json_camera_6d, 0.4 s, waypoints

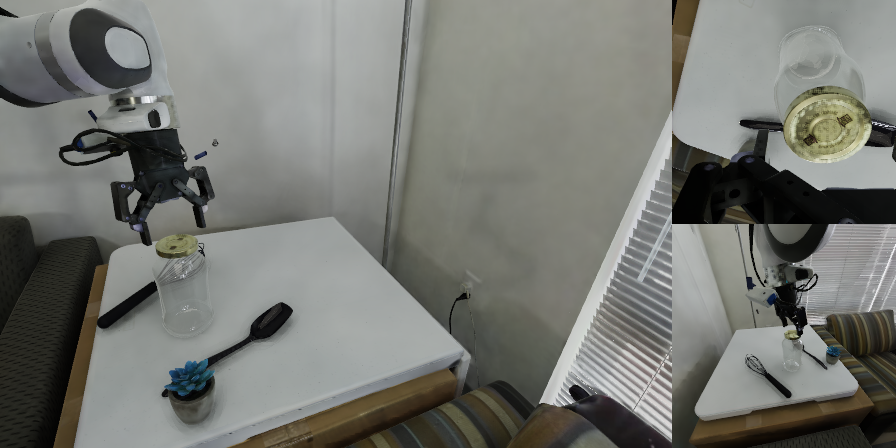R -265 20 605, 9 95 30, 65 -29 70, 88. Camera 486, 5 -90 -44
{"arm": {"position": [-0.265, 0.020, 0.605], "rotation": [-0.750, -0.130, 0.648, 0.655, -0.287, 0.699], "gripper": 0.088}}

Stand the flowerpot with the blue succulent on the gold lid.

{"arm": {"position": [-0.219, 0.066, 0.488], "rotation": [-0.710, -0.272, 0.649, 0.704, -0.295, 0.646], "gripper": 0.088}}
